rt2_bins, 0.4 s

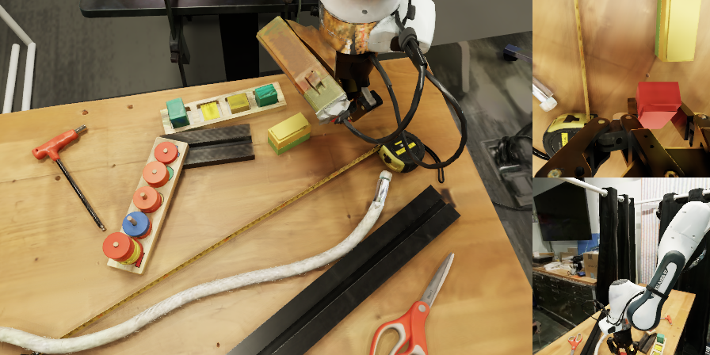R 481 204 79, -4 4 -100, -86 -51 1, 32. Camera 869 92 601, -46 0 -89, 0 100 0

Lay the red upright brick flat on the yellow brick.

0 131 116 130 175 157 132 254
